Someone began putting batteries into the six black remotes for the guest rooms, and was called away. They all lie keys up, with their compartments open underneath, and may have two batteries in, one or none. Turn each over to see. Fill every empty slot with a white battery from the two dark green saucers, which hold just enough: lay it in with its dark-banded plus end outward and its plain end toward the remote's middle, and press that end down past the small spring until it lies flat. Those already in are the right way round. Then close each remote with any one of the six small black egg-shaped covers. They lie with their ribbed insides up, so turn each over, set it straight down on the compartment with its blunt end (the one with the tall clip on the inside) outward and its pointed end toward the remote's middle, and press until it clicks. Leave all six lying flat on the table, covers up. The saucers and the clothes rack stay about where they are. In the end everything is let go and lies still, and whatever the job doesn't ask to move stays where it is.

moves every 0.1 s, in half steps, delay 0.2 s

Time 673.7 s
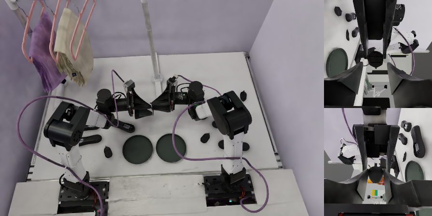C559 R486701372400499504499600501033 L485701367599500515500400500056

R607588545429566459490 L437580469468470534500
R612612532417570448490 L439602458461466546500
R623632516408572443490 L435618446452466555500
R640636493404572438490 L428620424450468563500
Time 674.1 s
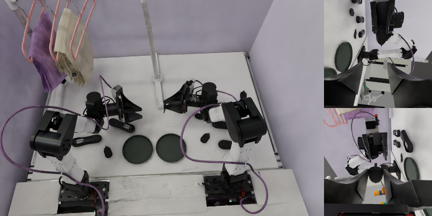C559 R500703375403508522505599486033 L475704364596509525507401509056

R651634477405570433490 L421614413452472567500
R662626460402568427490 L412616397451478575500
R671618446400566423490 L404618383448484583500
R681594441397562416490 L384620370445492600500
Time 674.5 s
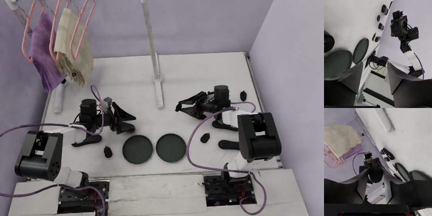C559 R521716379426548547517581443033 L464716357583541538529410532056

R688568441397556412490 L366616358442500615500
R691538438396548411490 L347596365442512629500
R689524429391542415490 L332572377445522636500
R678512480405536429490 L367544411454534618500
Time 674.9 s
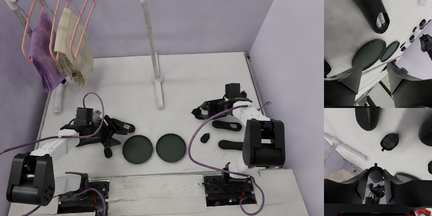C559 R546725377466586538516545412033 L449729343553579531559439553056

R665496533424532444490 L404526442460542598500
R628492557455524463490 L446510470472536565500
R592494553475520476490 L470498490486526541500
R555502514480514487490 L480494494495514523500
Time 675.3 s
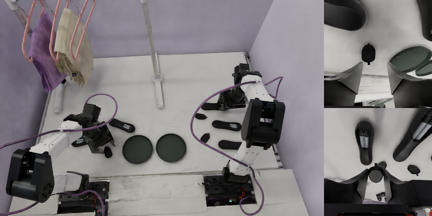C559 R568724382498599512509512401033 L435734334513598513584483551056

R537504505484512492490 L487496494496510514500
R527510496484510495490 L491500492493508510500
R523516486485510497490 L493502488493508507500
R519518481485508497490 L493502488493508507500
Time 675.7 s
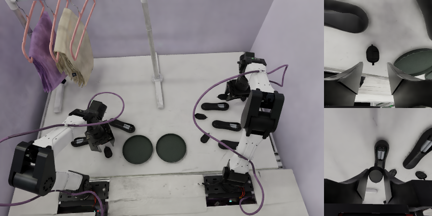C559 R578720394507599510505510401033 L433733335500600509590496544056

R518516483485508497490 L493504488493508507500
R515516484485508497490 L493504488493506507500
R515516484485508497490 L493504488493506507500
R514516485487508498490 L495504490494506506500
